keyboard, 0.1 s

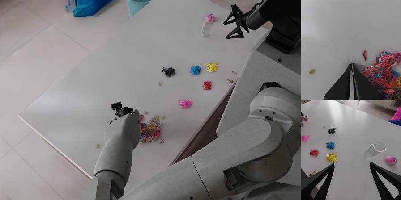R 373 1062 1049, -75 67 1, 1 0 100, 89. L -128 1195 575, -20 95 22, 91 9 41, 4. Camera 1209, 0 85 52, 100 0 0

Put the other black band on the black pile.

L> d2 r8 s1 x4
